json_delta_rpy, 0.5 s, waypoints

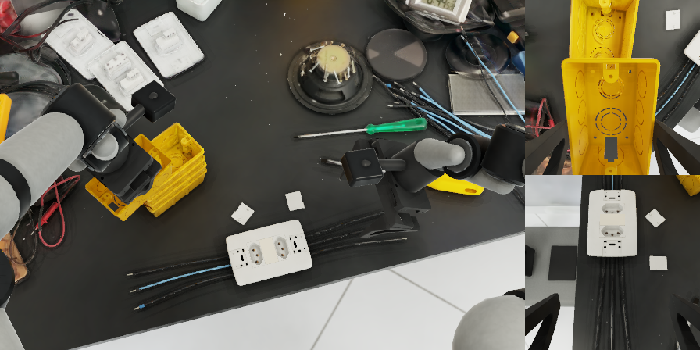R 368 -175 134, -2 64 -77, 100 1 -1, 88. L 472 127 177, 9 -16 -98, -83 -56 2, 66. Camera 9 52 1136, 40 -10 -91, -24 -97 0

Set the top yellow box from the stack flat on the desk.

{"right": {"position": {"x": 0.0, "y": -0.2, "z": -0.2}, "grip": 1.00}, "left": {"position": {"x": -67.3, "y": 85.6, "z": -4.8}, "rotation": {"roll": 1.1, "pitch": 0.1, "yaw": 12.3}, "grip": 0.60}}
